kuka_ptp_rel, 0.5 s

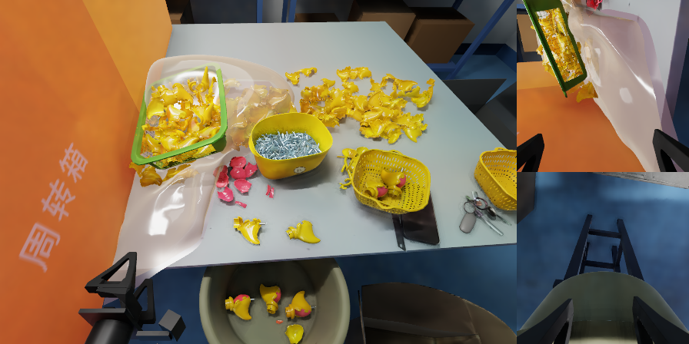R joints -31 -45 86 124 67 16 81, 258 -50 -59, 13 2 -99, -15 99 0, 47. L joints -29 -9 8 -126 -92 -12 25, 456 240 80, 95 -2 -32, -32 -1 -95, 89. Camera 360 26 537, 58 -2 -82, -1 -100 1

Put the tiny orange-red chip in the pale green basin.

R: PTP_REL {A1 -0.99, A2 0.70, A3 -0.65, A4 -1.42, A5 -1.23, A6 1.02, A7 -0.34}
R: GRIP(46.4)
L: GRIP(90.0)
